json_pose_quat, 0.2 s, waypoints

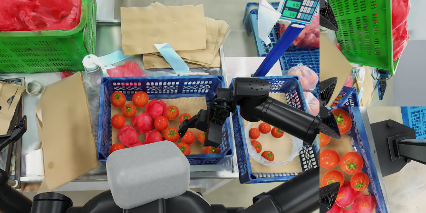R 294 -160 360, -26 31 -91, 29 93 23, 88. L 377 455 509, 90 -34 -26, -35 -94 1, 92. Camera 12 -26 1397, 38 -1 -92, -2 -100 1
{"right": {"position": [0.294, -0.160, 0.360], "rotation": [0.151, -0.129, -0.970, -0.141], "gripper": 0.088}, "left": {"position": [0.377, 0.455, 0.509], "rotation": [0.114, 0.780, -0.139, 0.599], "gripper": 0.092}}

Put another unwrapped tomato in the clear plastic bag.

{"right": {"position": [0.292, -0.147, 0.339], "rotation": [0.153, -0.129, -0.970, -0.140]}}
